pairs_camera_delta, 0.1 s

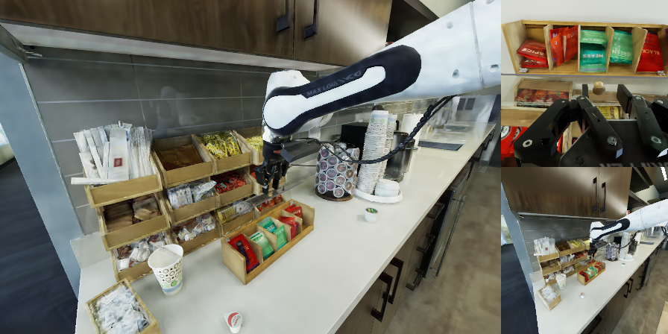R 66 70 634, -5 89 44, -74 26 -62, 44. Camera 493, -4 -95 -32

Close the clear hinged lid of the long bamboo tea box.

position x=+2 y=+6 z=+5 rotation rx=-2.9 ry=+2.2 rz=-3.4 grip=-1
